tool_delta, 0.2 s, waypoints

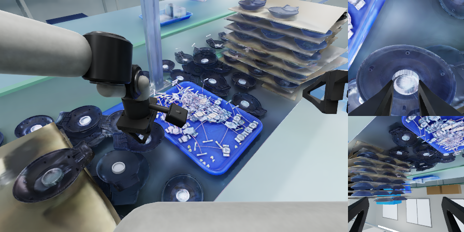R 302 204 261, -5 63 77, -100 -4 -3, 89. L -78 356 276, 1 100 0, -18 0 -98, 29. Base. Camera 466, 0 72 70, 100 0 0

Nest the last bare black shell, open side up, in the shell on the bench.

L522527503499501508489
